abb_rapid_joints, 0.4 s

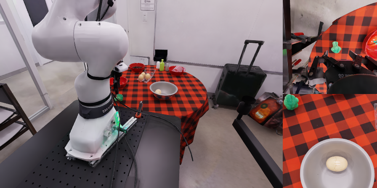R joints 15 25 -2 -155 -2 180 89, 368 91 79, 0 0 -100, 96 28 0, 82. Camera -344 -266 557, 81 22 -54, 26 -96 0
MoveAbsJ [15.4,24.7,-2.1,-155.1,-2.4,180.2,89.1], vmax, fine, tool0;
g_MoveTo 81.8;

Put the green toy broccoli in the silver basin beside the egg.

MoveAbsJ [14.6,30.8,-2.0,-152.8,-2.7,184.0,88.7], vmax, fine, tool0;
